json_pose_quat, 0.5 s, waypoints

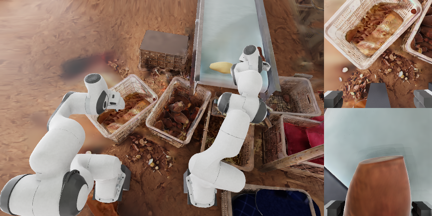R 763 -683 547, 26 -55 -79, 64 71 -29, 74. L 323 284 633, -3 1 -100, 0 -100 -1, 78. Camera -124 -35 1535, 46 1 -89, 4 -100 1
{"right": {"position": [0.763, -0.683, 0.547], "rotation": [0.223, 0.299, 0.898, -0.234], "gripper": 0.074}, "left": {"position": [0.323, 0.284, 0.633], "rotation": [0.006, -1.000, 0.000, 0.015], "gripper": 0.078}}

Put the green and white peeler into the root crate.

{"right": {"position": [0.759, -0.681, 0.548], "rotation": [0.216, 0.299, 0.899, -0.233], "gripper": 0.078}}
